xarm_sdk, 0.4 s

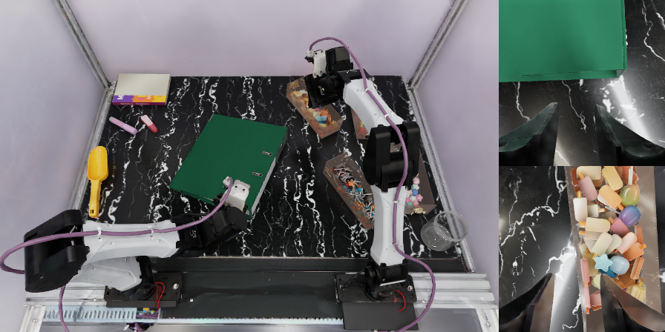R 554 -181 121, 59 27 -76, 40 -91 -1, 33. L 182 72 77, 75 -29 -60, -41 -91 -7, 29. Camera -176 9 949, 51 2 -86, 1 -100 -2
right.set_servo_cartesian([553.7, -181.4, 121.3, -179.0, -40.3, 23.2])
right.set_gripper_position(324)
left.set_servo_cartesian([181.8, 71.8, 76.9, -173.3, -53.2, -29.8])
left.set_gripper_position(279)

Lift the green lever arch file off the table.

right.set_servo_cartesian([576.7, -163.9, 120.6, -179.5, -41.4, 27.7])
right.set_gripper_position(313)
left.set_servo_cartesian([173.2, 55.8, 64.7, -176.6, -56.0, -25.1])
